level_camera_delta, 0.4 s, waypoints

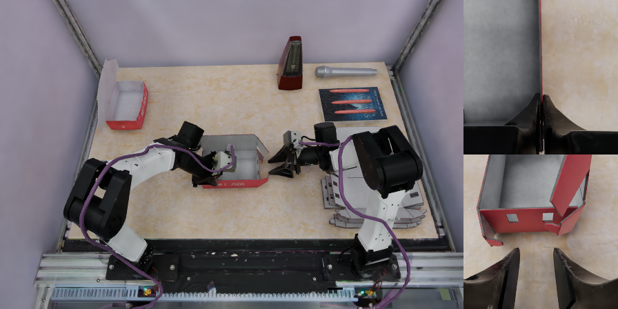R 96 931 474, -98 21 1, 1 2 100, 36. L -83 917 415, 64 77 -2, 0 -2 -100, 2. Camera 969, -3 87 49, 100 4 0

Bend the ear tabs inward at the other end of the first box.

R502493501503499502500 L502499502501501500498
